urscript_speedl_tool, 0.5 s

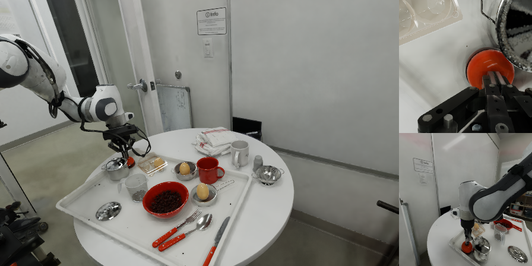R -405 536 868, 0 100 -2, -93 -1 -36, 0. Camera 598, -4 46 89, 100 9 0

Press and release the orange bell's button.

speedl(in_tool([0.005, 0.001, -0.075, 0.00, 0.01, 0.00]), a=5)
rq_move(136)
